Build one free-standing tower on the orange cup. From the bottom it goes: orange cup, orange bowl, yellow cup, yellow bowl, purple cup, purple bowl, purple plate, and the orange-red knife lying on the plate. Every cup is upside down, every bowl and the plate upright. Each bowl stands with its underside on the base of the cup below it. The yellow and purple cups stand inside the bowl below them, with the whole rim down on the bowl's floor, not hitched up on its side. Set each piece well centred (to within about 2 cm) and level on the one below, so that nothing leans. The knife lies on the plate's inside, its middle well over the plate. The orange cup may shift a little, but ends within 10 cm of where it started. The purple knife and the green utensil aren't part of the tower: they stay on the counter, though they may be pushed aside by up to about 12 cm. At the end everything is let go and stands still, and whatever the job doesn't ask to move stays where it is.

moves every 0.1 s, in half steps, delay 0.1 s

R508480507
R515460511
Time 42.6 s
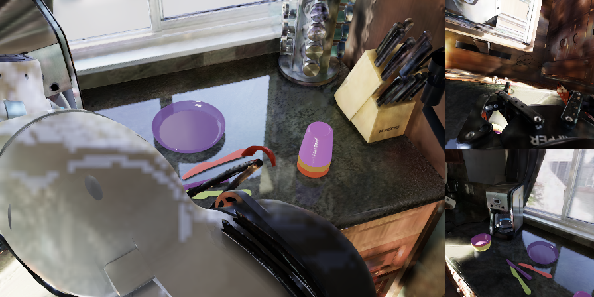C546 R424670341488592463415471455088e499568274

R536446526503506499500
R557440539505510497500
R575448549506516495500
R584456552506518495500
R587468550506518494500
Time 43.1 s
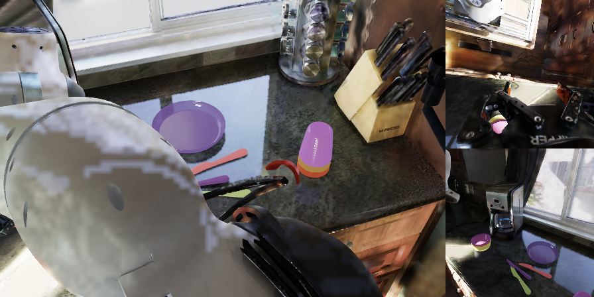C546 R429662348486593465413472459088e500568272

R587474550506516494500
R587480550506516494500
R587482550506516494500
R587484550506516494500
R587486550506514495500
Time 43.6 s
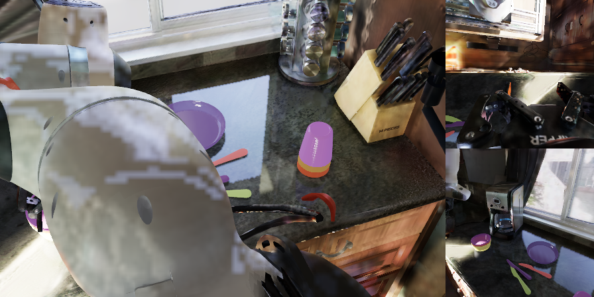C546 R444659359484595471408475469088e500569269

R587488550506514495500
R586490552504514495500
R586494554504514493500
R585498558504514493500
R583500562504512493500
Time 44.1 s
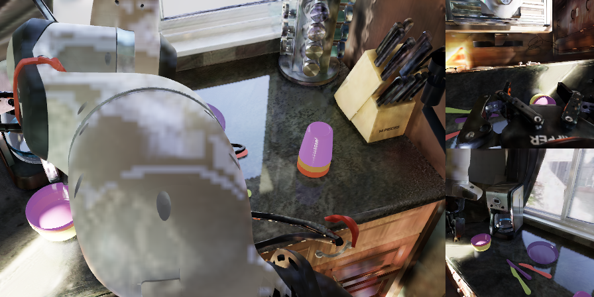C546 R459657369483596477405478479088e498569270

R583502564506512494500
R582502566506514494500
R584504566506514494500
R584504566505514491500
R584504566505514491500
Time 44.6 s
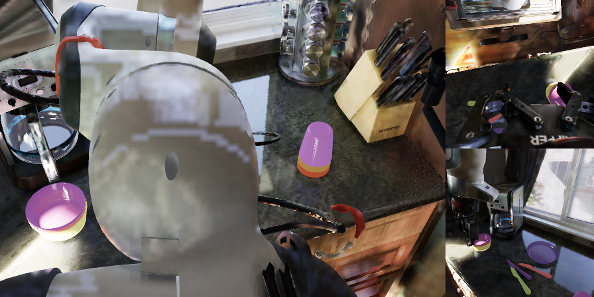C546 R473657379483597482403481488088e496567274

R584506566505514491500
R586506567504514493500
R586508567504512493500
R588508565505512491500
R587508565505512491500
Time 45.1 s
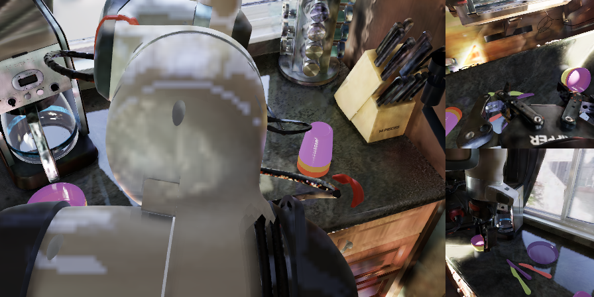C546 R487657391484598487401484498088e494565282

R587508565503514490500
R587508565503514490500
R588508565503514490500
R588510565503512490500
R588510565503512490500
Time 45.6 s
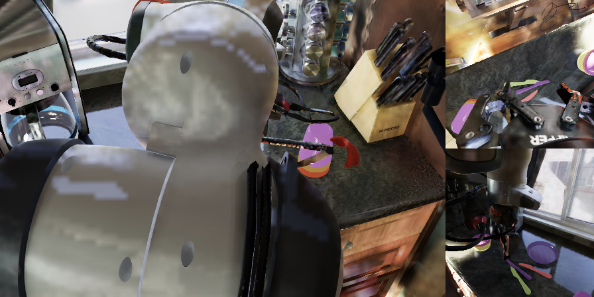C546 R501658402487599491401487508088e493564292

R588512565503512490500
R588512565503514490500
R587512565503514490500
R586512567503514490500
R584514566502514492500
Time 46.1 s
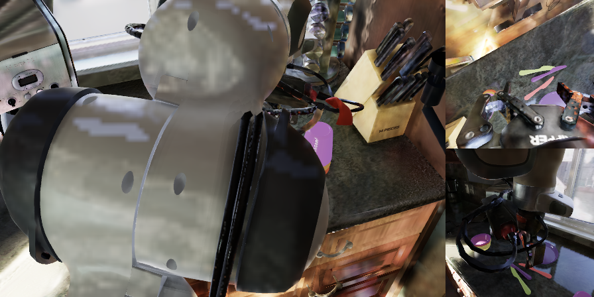C546 R516660413491599495402492518088e493564303

R582514566502514492500
R580516567502514494500
R577518568504516495500
R577520570504516495500
R577522570504516495500
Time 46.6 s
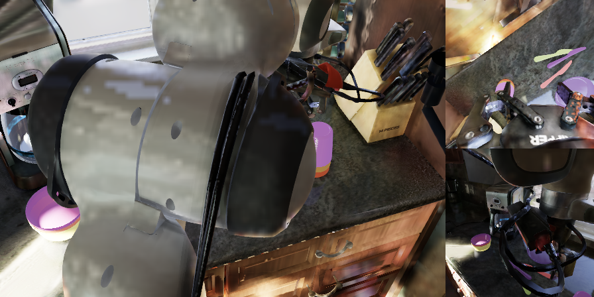C546 R531662423496600497404497527088e493566316

R575524568504514495500
R573524567504514495500
R567526561503514497500
R559526554503512497500
R540518540503508499500
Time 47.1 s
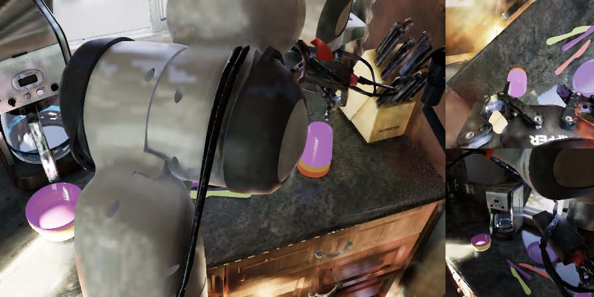C546 R544666434499600499407500536088e493570328

R533518534
R528516530
R522512524
R521516521
R519518519
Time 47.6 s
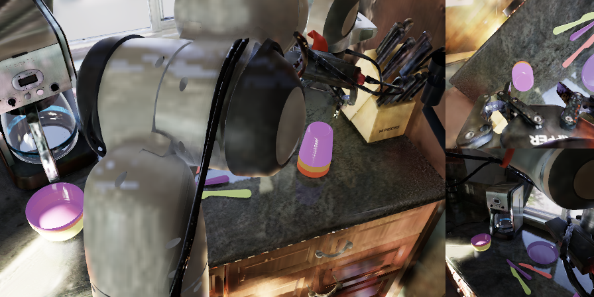C546 R549670438501600499408501539088e494574335

R515516517
R514516515
R512516514
R511514512
R509516511
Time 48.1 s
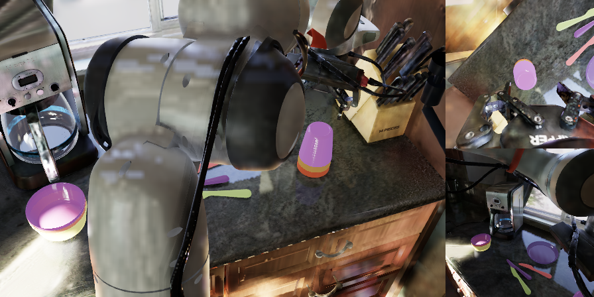C546 R552672440501600499408501539088e495576339

R508518509
R506514508
R504510508
R502504507
R503502505
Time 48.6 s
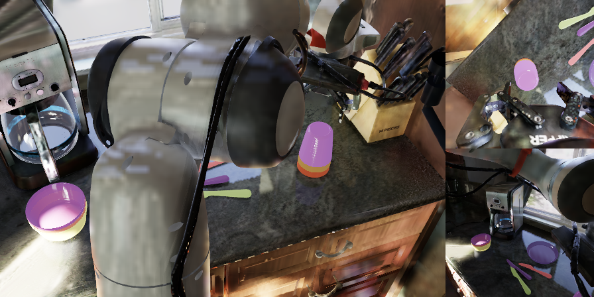C546 R552675441501600498408501539088e495577340

R503500505
R503502505
hold
hold
hold
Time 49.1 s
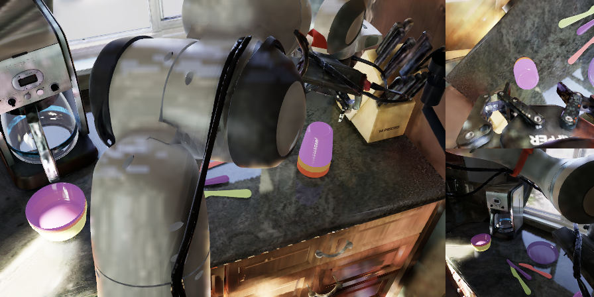C546 R553675441500600500408500539088e495577340

hold
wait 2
R503524503
R508548507
R509548505
R511556504
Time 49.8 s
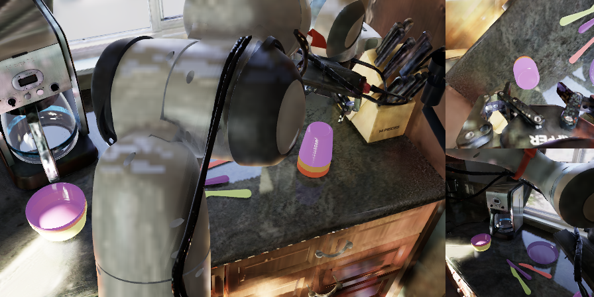C546 R553678442500600500408500539088e496578342

R510552503
R506536502
R502534501
R500530500
R498522499
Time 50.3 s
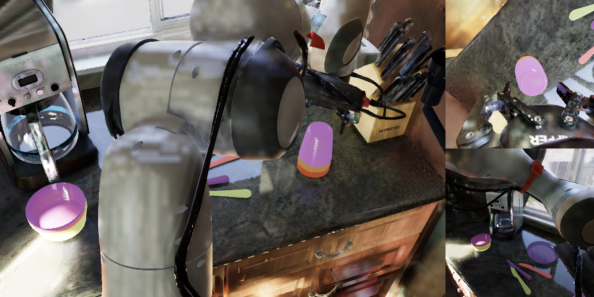C546 R555687443500600500408500539088e496581346

R497522497
R497520495
R495518494
R496518492
R496520492
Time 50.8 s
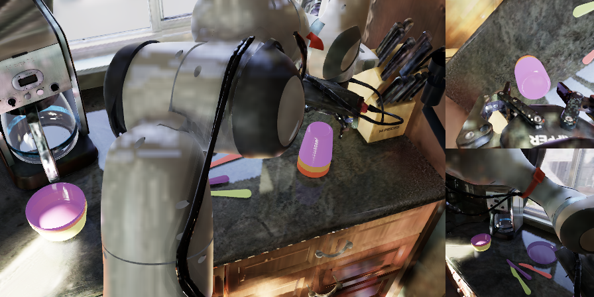C546 R556690444500600500408500539088e497582348

R496518492
R496518492
R494512492
R494508492
R494504492
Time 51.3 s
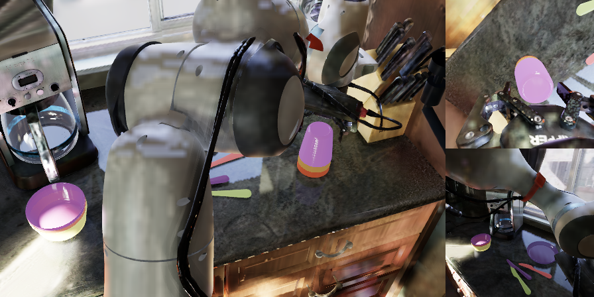C546 R556693444500600500408500539088e497583349

R494502492
R494502492
R494502492
R496500492
R495496494
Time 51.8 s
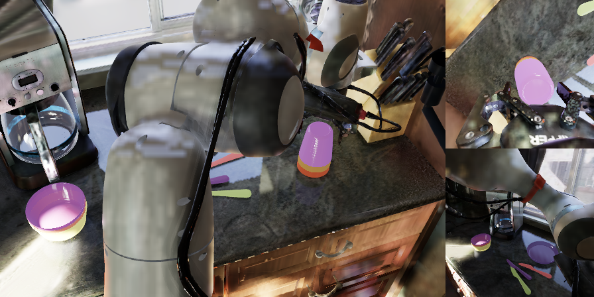C546 R556694444500600500408500539088e497583349

R495494494500502500460
R497492497500502500460
R497494497500502500460
R499496497500502500460
R499500497500500500460
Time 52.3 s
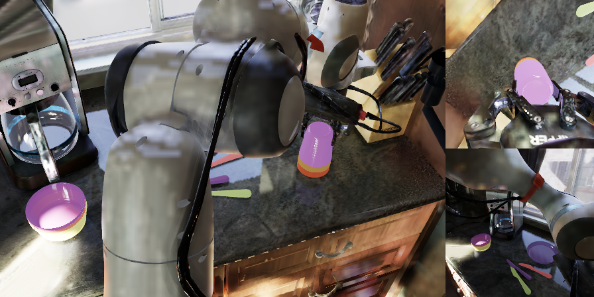C546 R555694443500600500408500539064e497583348

R500502500498500499460
R500502500498500499460
R502502501499500497460
R502502501
hold
R502480501
R502458501
R502434501
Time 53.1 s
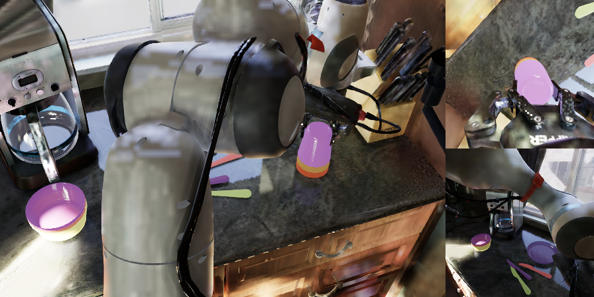C546 R555693443499600500408499539063e497582347

R503414499
R504404495
R504402493
R492416504
R481430519
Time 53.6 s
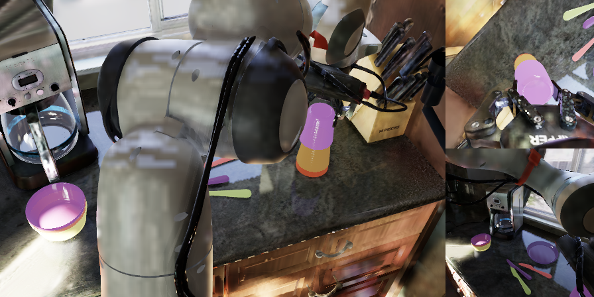C546 R554679444499600502408498538063e496579343

R465450539494502498490
R454464553494502498490
R449480564493500496490
R448492572493500496490
R449512574493500496490
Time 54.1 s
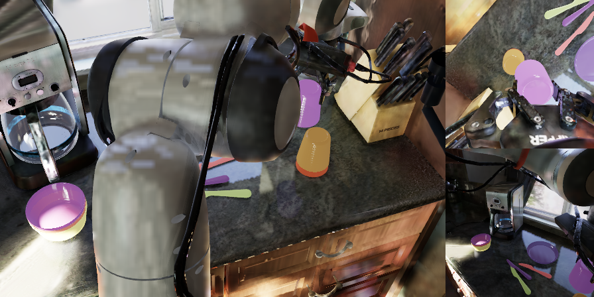C546 R545669452498600503408497539063e494579344

R453526575493502496490
R457544570492502498490
R458554567494502498490
R459564563
R459570563
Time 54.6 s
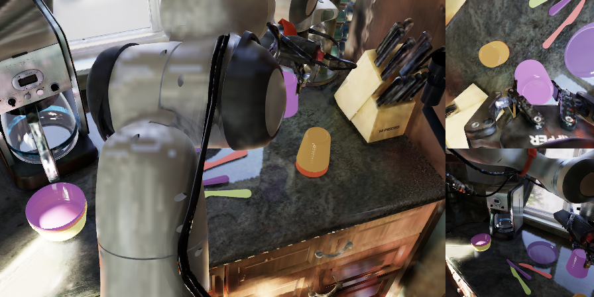C546 R535674463500600501408500539063e492585351

R462572561
R464574560
R470572556
R474566550
R481560542
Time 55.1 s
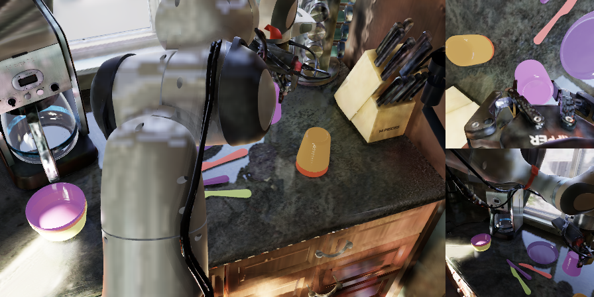C546 R527687470500600500408500539063e490592359

R487554536
R494538527
R495534522
R496532520
R497526518
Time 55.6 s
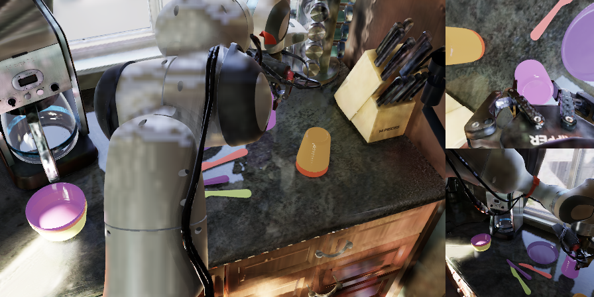C546 R525695474501600499408501539063e490597363

R497526516
R498526514
R498524514
R498526514
R498528514
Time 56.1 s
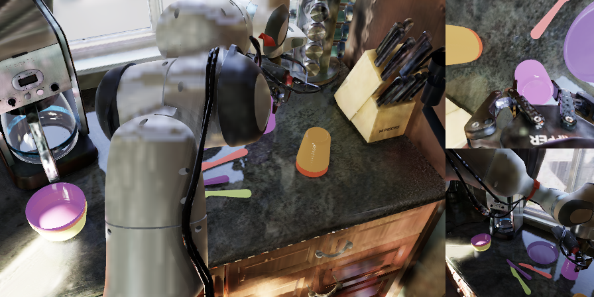C546 R525698474501600500408501539063e490598363

R496528511
R496526511
R496522511
R497516510
R499512510
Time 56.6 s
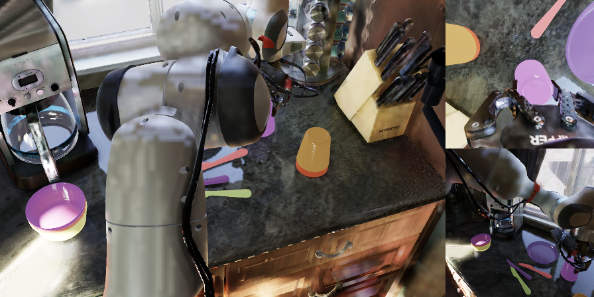C546 R525700474501600500408501539063e490600364

R499510510
R497510510
R499510510
R501508509
R502504507
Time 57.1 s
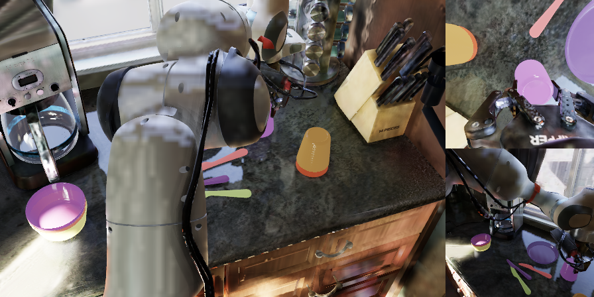C546 R524701475500600500408500540063e490600365

R503502503
hold
hold
hold
hold
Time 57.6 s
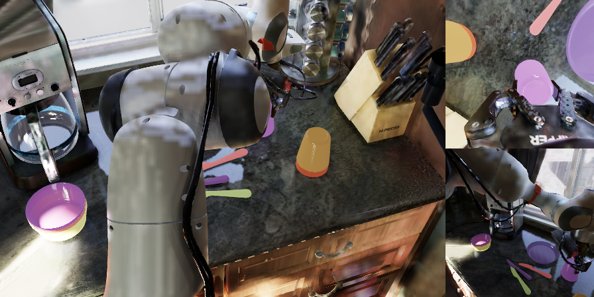C546 R525702476500600500408500539063e490601365

hold
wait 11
R499498497498500499525
R499498497498500499525
R499498497498500499525
R501496498500500500518
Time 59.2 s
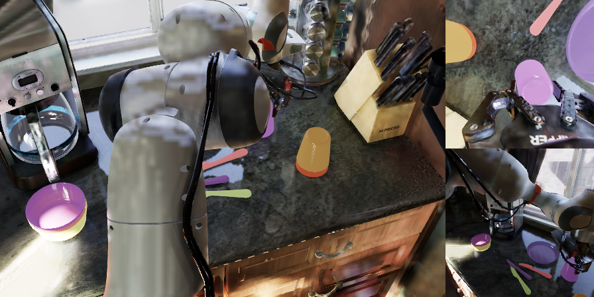C546 R525702476500600500408500539074e490601365

R500476500500500500509
R500456500
R501432498
R503418497500496500500
R517416480500490500500
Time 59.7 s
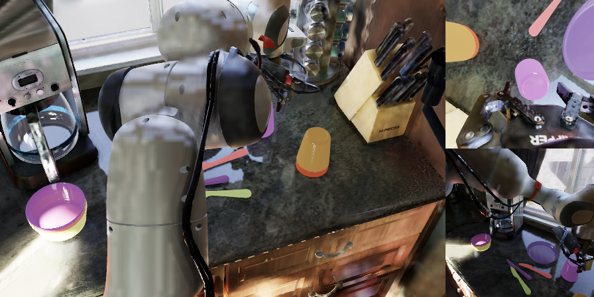C546 R525697476499600500408499539088e490600364

R530420465499486497500
R547436450499482497500
R556450434497480497500
R564464424497480497500
R566472418497480495500
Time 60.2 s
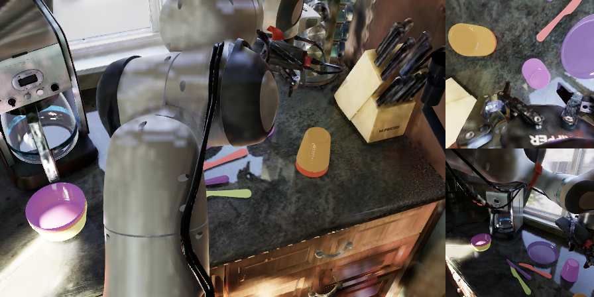C546 R531683471498600501405498531088e492593359

R564478415499478496500
R562480417499478496500
R560484422501478496500
R561486427502480494500
R556492436504482495500
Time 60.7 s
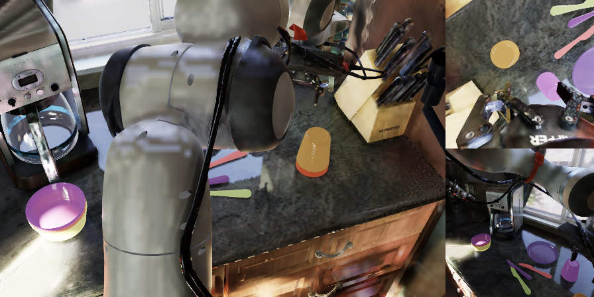C546 R543679456497600498402498519088e495585351

R551496443504482493500
R535498461502488492500
R531502468502488492500
R529504474502490492500
R525504481502492492500
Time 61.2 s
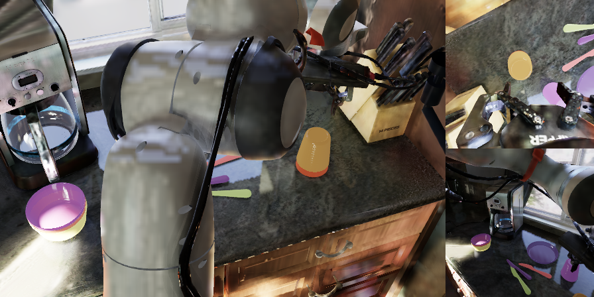C546 R550679447497600498401497511088e497581346

R527506481502492492500
R526506483502492492500
R525506487503494490500
R524506489503494490500
R521508492503496490500
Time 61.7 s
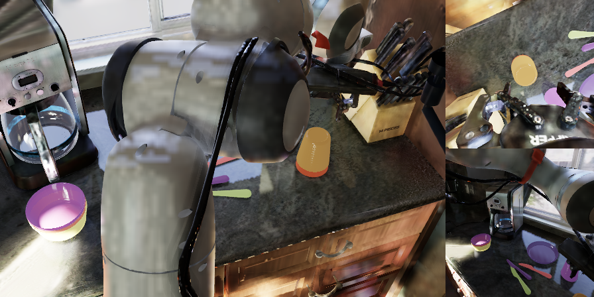C546 R552681444497600498400497507088e497580345

R519508493502496492500
R518510495502498492500
R518510497502498492500
R516508501504498493500
R516504503504498493500
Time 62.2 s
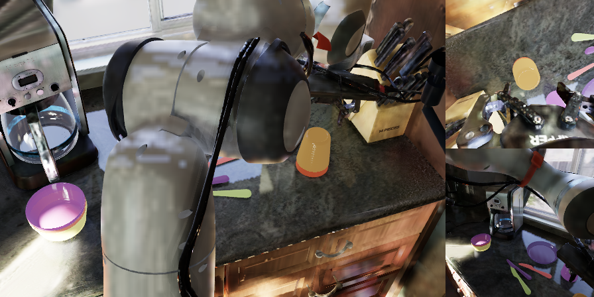C546 R553683442497600498400497506088e497580344

R515500505504498493500
R513498504504498493500
R513498504504498493500
R510498501502498494500
R504498499
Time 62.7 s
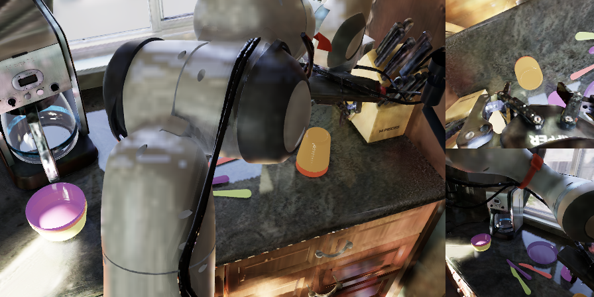C546 R555683443499600500400499506088e498580344

hold
hold
hold
hold
hold
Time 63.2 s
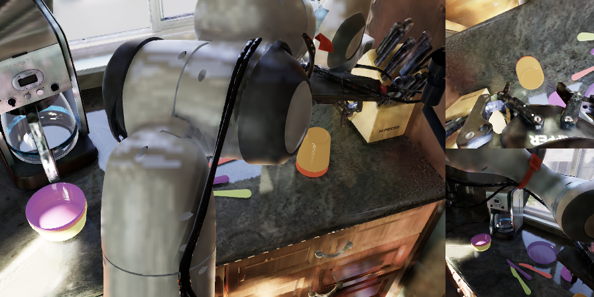C546 R555683443500600500400500504088e498580344

hold
R499520502
R497538503
R497550503
R498556506
R500544508
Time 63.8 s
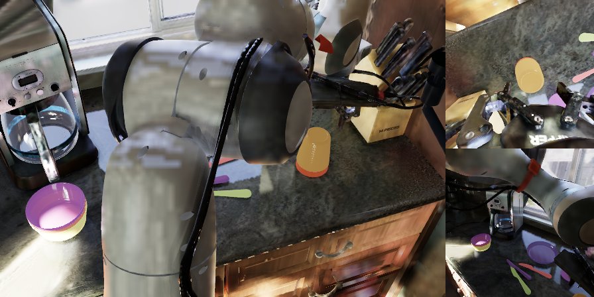C546 R554687442500600500400500504088e498580344

R501538509
R503534511
R503526511
R503526511
R503528511
